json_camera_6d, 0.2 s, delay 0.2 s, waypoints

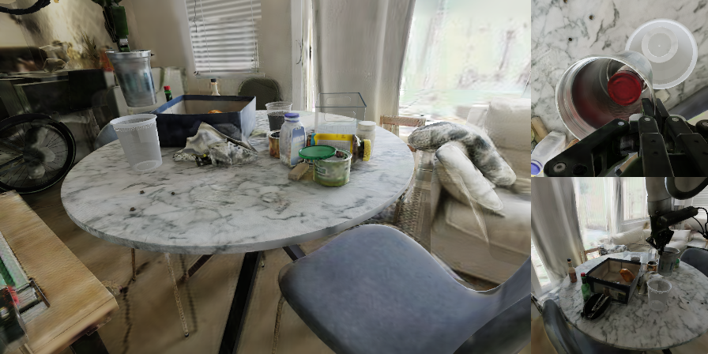R -344 -305 639, 20 94 29, -59 -12 80, 7. Camera 289, -5 -90 -44
{"arm": {"position": [-0.344, -0.305, 0.639], "rotation": [-0.783, 0.325, -0.531, -0.591, -0.119, 0.798], "gripper": 0.007}}

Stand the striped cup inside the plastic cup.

{"arm": {"position": [-0.376, -0.297, 0.653], "rotation": [-0.800, 0.308, -0.514, -0.568, -0.112, 0.816], "gripper": 0.007}}
